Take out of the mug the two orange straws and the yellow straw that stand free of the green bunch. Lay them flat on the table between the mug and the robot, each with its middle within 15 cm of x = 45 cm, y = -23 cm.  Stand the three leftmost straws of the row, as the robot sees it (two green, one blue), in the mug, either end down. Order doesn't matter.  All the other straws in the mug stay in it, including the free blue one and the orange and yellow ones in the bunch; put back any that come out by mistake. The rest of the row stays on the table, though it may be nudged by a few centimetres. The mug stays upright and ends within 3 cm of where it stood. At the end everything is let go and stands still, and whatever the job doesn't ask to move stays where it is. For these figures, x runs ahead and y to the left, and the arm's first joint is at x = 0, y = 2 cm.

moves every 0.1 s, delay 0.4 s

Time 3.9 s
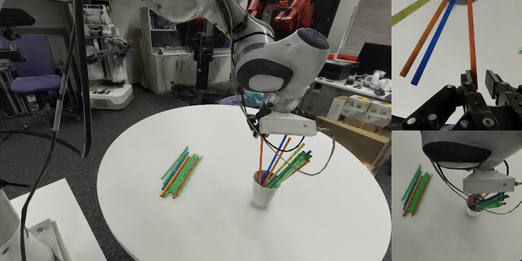C529 R558583392500590544400497506024e453478332

R505504501
R502504501
R501503501499500499476
R500502501499500499476
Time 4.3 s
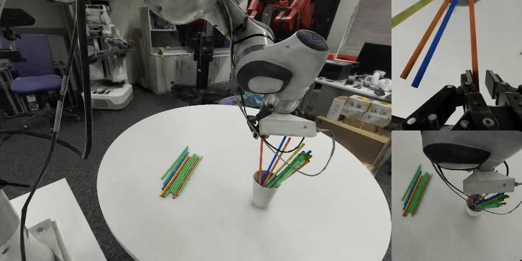C529 R559584392501590543400498506024e453479333

R500500500500500499478
R500500499500500500489
R499500499500500500492
R499500499500500500492
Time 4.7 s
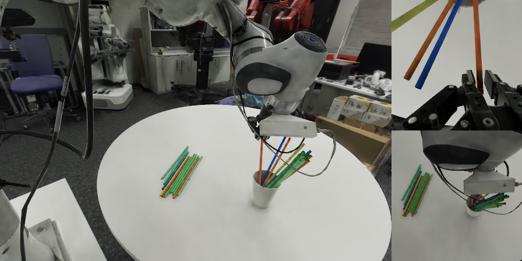C529 R560585392503590543400500507016e454479333

R499500499500500500492
hold
hold
hold
